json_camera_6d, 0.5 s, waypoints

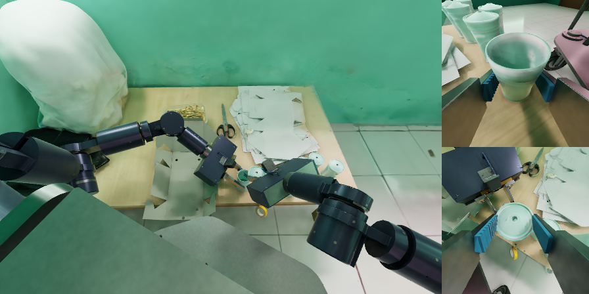R 111 83 634, -33 0 94, 85 -43 30, 47. L 79 116 725, 77 60 20, -44 74 -52, 42. Base. Head 28 55. Camera 700, 0 -58 -82
{"right": {"position": [0.111, 0.083, 0.634], "rotation": [-0.403, -0.903, -0.145, 0.852, -0.429, 0.301], "gripper": 0.047}, "left": {"position": [0.079, 0.116, 0.725], "rotation": [0.462, -0.307, -0.832, -0.440, 0.735, -0.515], "gripper": 0.042}, "base": [0.000, 0.000, 0.000], "head": [0.488, 0.958]}

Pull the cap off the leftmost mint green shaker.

{"right": {"position": [0.162, 0.082, 0.586], "rotation": [-0.398, -0.906, -0.142, 0.855, -0.423, 0.301], "gripper": 0.003}, "left": {"position": [0.079, 0.116, 0.725], "rotation": [0.463, -0.308, -0.831, -0.441, 0.734, -0.517], "gripper": 0.000}, "base": [0.000, 0.000, 0.000], "head": [0.486, 0.958]}
